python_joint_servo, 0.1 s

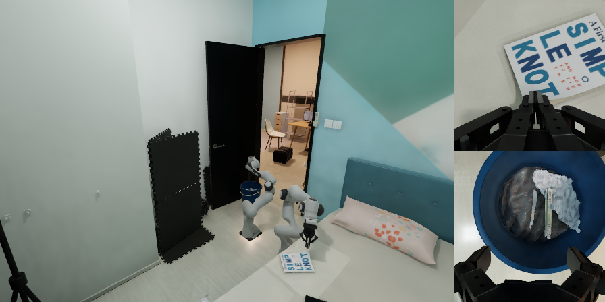R joints -26 -64 -66 -96 -66 76 -56, -447 -637 439, -12 -7 -99, -99 1 11, 85. L joints 40 -42 10 -128 -3 112 -25, 272 570 559, 41 22 -89, 49 -87 1, 1. Camera 1517 1146 1653, -62 -72 -30, -76 65 0
right.servo_j([-0.450, -1.121, -1.145, -1.675, -1.152, 1.331, -0.970])
right.gripper.move(0.085)
left.servo_j([0.699, -0.734, 0.179, -2.228, -0.046, 1.955, -0.433])
left.gripper.move(0.001)

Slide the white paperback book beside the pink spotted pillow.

left.servo_j([0.702, -0.644, 0.085, -2.217, -0.054, 2.047, -0.568])
left.gripper.move(0.000)
